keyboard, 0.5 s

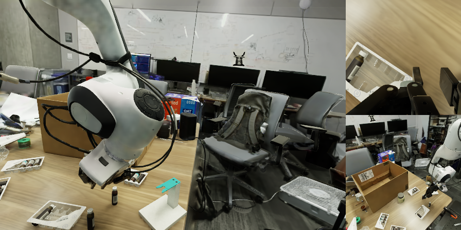R -187 349 429, -45 82 36, 85 28 44, 22. Camera 449, 2 27 96, 100 -9 0

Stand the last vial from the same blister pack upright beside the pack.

> a51 f5 s7 k20 e3 l1
